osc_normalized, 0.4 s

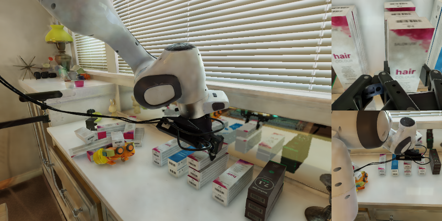R 653 -158 89, 36 0 -93, 0 100 1, 45. Camera 215 -469 388, 63 72 -28, 75 -66 -2

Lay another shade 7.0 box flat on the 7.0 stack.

[-0.001, 0.001, 0.007, 0.010, -0.003, 0.008, -0.41]
